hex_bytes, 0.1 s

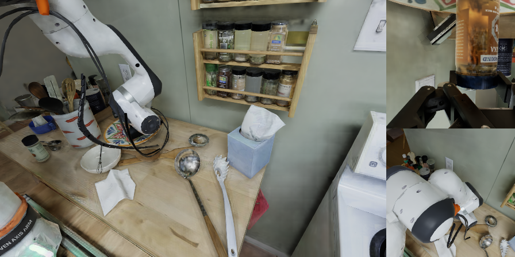R -354 411 774, -56 20 80, -82 1 -57, 52. Camera 525, -5 59 81, 100 8 0

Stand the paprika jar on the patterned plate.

800800800800800800CD7
